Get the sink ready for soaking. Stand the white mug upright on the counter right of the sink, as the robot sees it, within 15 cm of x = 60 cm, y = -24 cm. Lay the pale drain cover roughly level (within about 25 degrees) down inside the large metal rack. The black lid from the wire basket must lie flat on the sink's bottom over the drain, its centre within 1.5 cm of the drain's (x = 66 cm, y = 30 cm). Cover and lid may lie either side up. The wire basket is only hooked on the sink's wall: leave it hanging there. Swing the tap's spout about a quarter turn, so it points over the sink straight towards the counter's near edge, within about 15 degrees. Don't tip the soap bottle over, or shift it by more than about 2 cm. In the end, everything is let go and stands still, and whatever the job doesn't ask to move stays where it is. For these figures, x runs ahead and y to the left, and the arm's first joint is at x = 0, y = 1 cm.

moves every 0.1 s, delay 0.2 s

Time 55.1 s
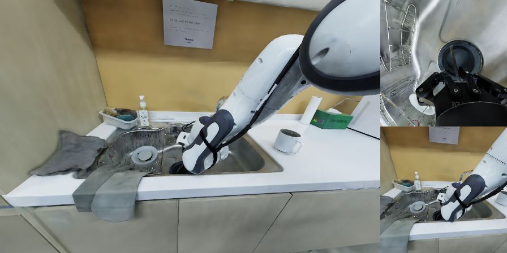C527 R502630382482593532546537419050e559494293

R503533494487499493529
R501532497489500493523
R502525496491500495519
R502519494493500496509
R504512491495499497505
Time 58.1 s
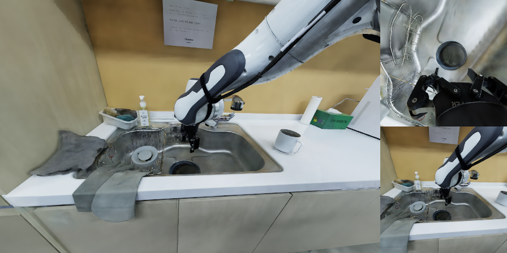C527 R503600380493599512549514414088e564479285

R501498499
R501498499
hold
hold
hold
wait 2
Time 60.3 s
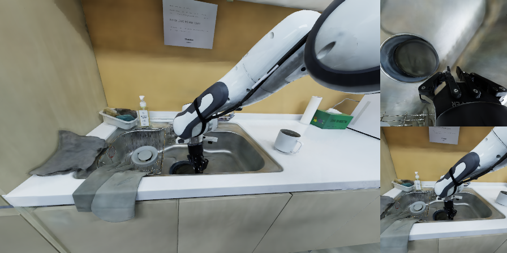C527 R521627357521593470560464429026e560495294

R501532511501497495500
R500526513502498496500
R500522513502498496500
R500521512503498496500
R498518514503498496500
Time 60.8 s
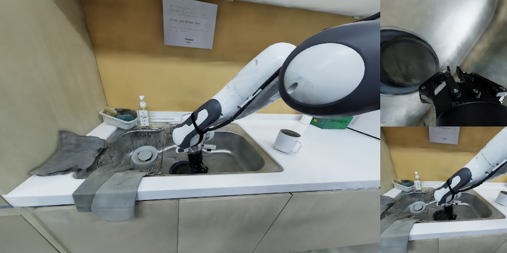C527 R521637356522592468561461431026e559503297

R495515517503498496500
R493514519503498497500
R493514520503498496500
R495514517503498496500
R496515516502498496500
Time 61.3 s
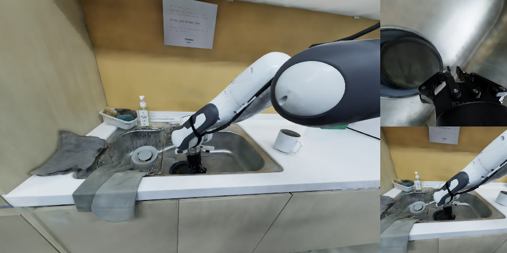C527 R520640358522592468561461431026e558508298

R496515515502498496500
R497515515503498496500
R496515516503498497500
R496514515503498496500
R497513514503498496500
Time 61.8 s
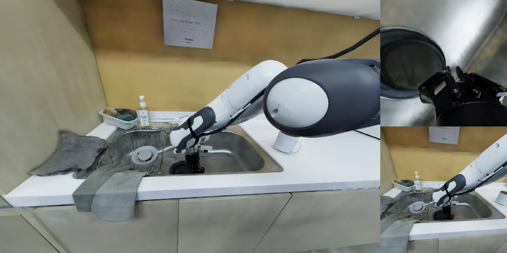C527 R518642361522592468561461431026e557512299

R498511512503498496500
R500510510503498496500
R501509509503498496500
R501509509503498496500
R502509508503498496500
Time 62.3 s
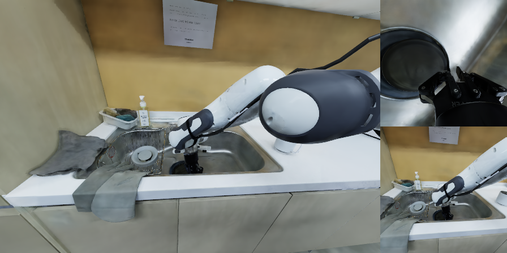C527 R517643362523592468561461431026e556515299

R501508508502499497500
R501508506502500497500
R502507504
R502506502
R502505500
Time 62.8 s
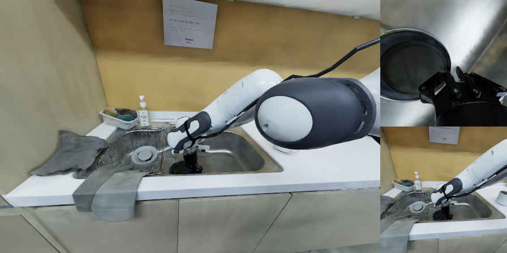C527 R517644364526592470562461432026e555517299

hold
hold
hold
hold
R501490498
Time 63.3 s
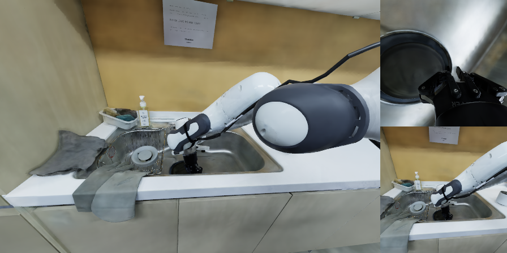C527 R517645364526592470561460431026e555518299

R502480497501501501500
R495460505507503506515
R488440513513505510515
R483424518518507514529
R482414517519509516519
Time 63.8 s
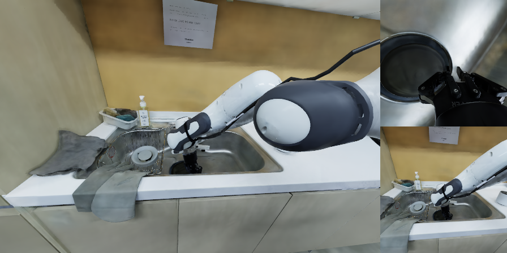C527 R515641367523594475560466428038e555513298

R483413512519510517532
R484416509518510517525
R484419507518510517532
R484422507519510517523
R491443499513507513513
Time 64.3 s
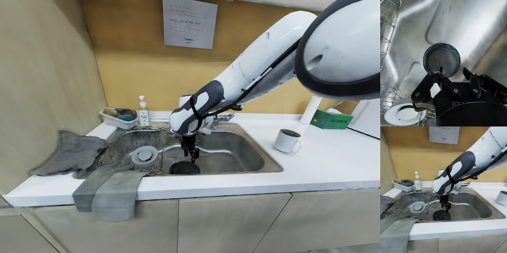C527 R505614380504600501556498417075e559493292

R498464491507504509500
R503482486502502505500
R503491487500502504500
R502493489500501504500
R502491491500501504500
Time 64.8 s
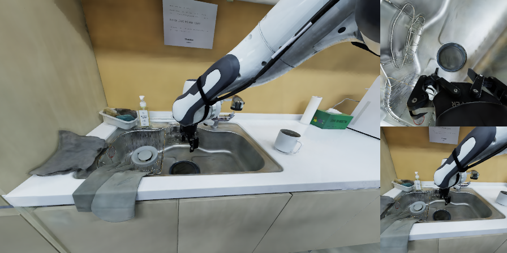C527 R503602382496599512551512415089e563482286

R502491491
R503493492
R502496494
R501500497
R500503499
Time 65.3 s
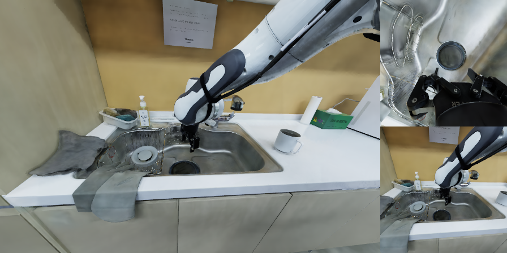C527 R503599380493599512549514414089e564479285

R499503501
R499503502
R499502503
R499502503
R499502503
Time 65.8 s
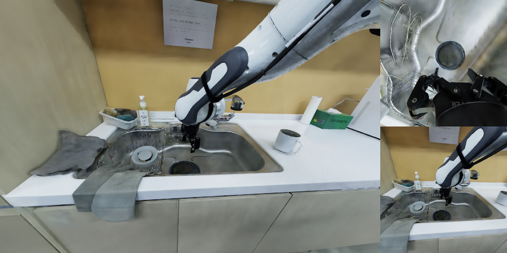C527 R503599379493599512550514414089e565478284

R499502503
R498502503
R498502503
R498501503
R498501503
R499500502
R499500502
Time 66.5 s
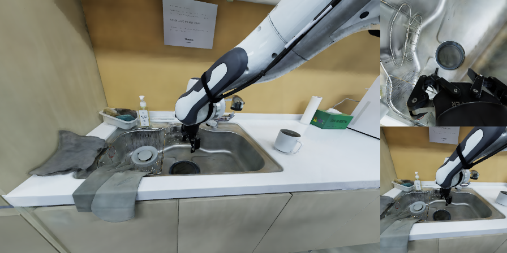C527 R503600380493599512550514414089e565479285

hold
hold
hold
hold
hold
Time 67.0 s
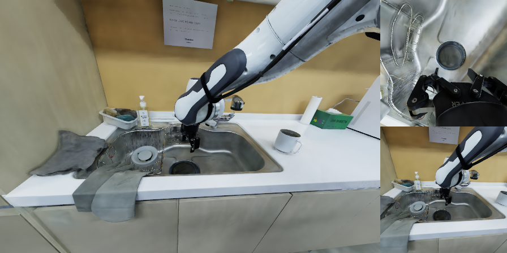C527 R503600381492599512550514414089e564479285

hold
hold
hold
hold
hold
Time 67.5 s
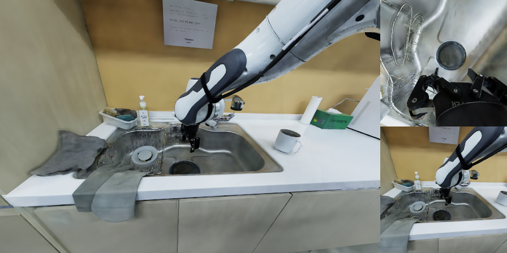C527 R503600381492599512550514414089e564479285

done
